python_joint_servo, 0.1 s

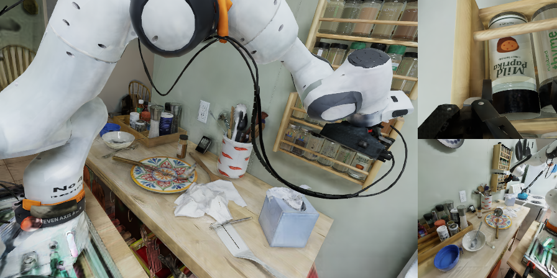R joints 116 -30 -144 -92 13 159 -39, 705 -439 308, 70 -11 -71, 18 98 2, 52. Camera -86 -517 503, 69 62 -37, 71 -68 18
arm.servo_j([2.026, -0.523, -2.519, -1.610, 0.230, 2.772, -0.680])
arm.gripper.move(0.052)

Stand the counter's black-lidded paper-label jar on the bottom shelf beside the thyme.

arm.servo_j([2.022, -0.524, -2.519, -1.612, 0.233, 2.777, -0.685])
arm.gripper.move(0.061)
